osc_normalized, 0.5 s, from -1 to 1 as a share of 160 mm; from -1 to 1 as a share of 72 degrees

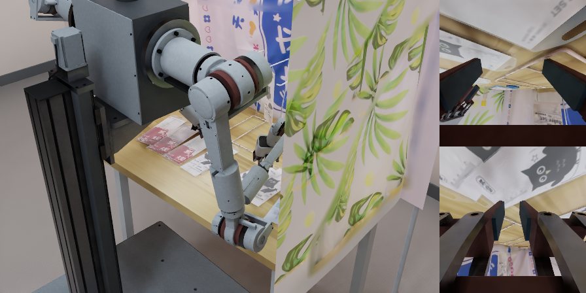R 410 -101 42, 34 47 -81, -76 65 5, 21. L 427 125 16, 35 -66 -66, 84 54 -9, 78. Camera -716 -1126 1104, 56 62 -55, 74 -67 0

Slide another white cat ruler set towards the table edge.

[-0.033, 0.009, -0.045, -0.001, 0.000, 0.001, 0.43, 0.000, 0.000, 0.000, 0.000, 0.000, 0.000, -1.00]
